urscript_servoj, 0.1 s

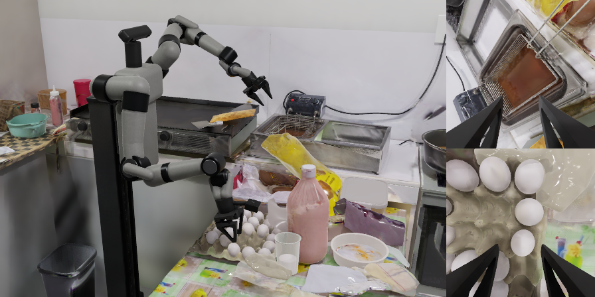R joints -3 18 4 -110 14 89 -5, 475 -278 85, 32 0 -95, 2 -100 0, 52. L joints -52 109 -49 -140 43 43 -9, 396 367 367, 60 16 -78, -59 -56 -58, 45. Camera 898 -1602 888, -31 89 -34, 94 33 0
servoj([-0.0470, 0.3119, 0.0765, -1.9179, 0.2423, 1.5490, -0.0860]) # right
rq_move(107) # right
servoj([-0.9026, 1.9049, -0.8612, -2.4488, 0.7564, 0.7516, -0.1508]) # left
rq_move(128) # left

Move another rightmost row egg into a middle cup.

servoj([-0.0528, 0.3188, 0.0730, -1.9052, 0.2466, 1.5539, -0.0941]) # right
rq_move(103) # right
rq_move(127) # left
